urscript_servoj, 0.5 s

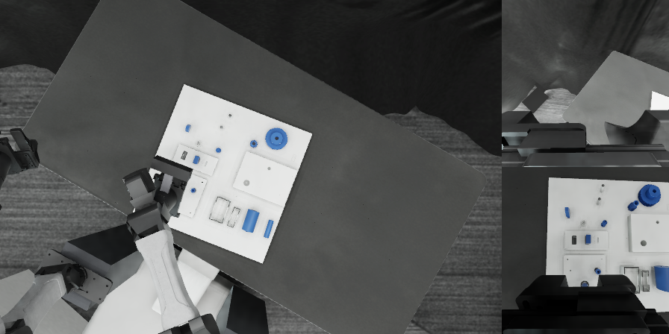R joints 51 131 116 -60 17 41, 319 105 63, 39 1 -92, 12 -99 4, 13. L joints 36 73 71 -41 0 2, 274 451 221, 60 44 -67, 57 -82 -3, 74. Camera 442 -57 1194, 4 2 -100, 47 -88 0
servoj([0.8841, 2.2828, 2.0254, -1.0481, 0.2989, 0.7166]) # right
rq_move(210) # right
servoj([0.6310, 1.2773, 1.2446, -0.7080, 0.0018, 0.0376]) # left
rq_move(0) # left

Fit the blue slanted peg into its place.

servoj([0.8830, 2.2943, 2.0144, -1.0421, 0.2999, 0.7152]) # right
rq_move(255) # right
